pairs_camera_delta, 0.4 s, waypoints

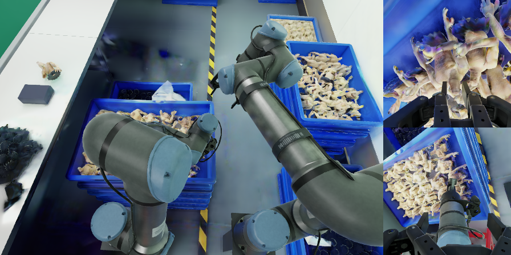R 115 -102 880, -40 57 72, 84 54 4, 87. L -21 72 1115, -26 29 92, -62 68 -39, 24. Camera 1600, 0 -50 -87

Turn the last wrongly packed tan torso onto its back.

R: position x=+0 y=+0 z=+0 grip=+1 | L: position x=+3 y=-3 z=-10 grip=+10
